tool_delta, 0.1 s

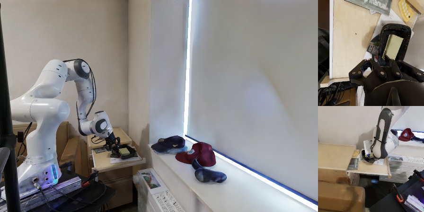R -339 529 1192, 26 94 20, 73 -33 60, 42. Camera 543, 0 13 99, 100 -2 0

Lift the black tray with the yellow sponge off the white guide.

R504501523500501501501
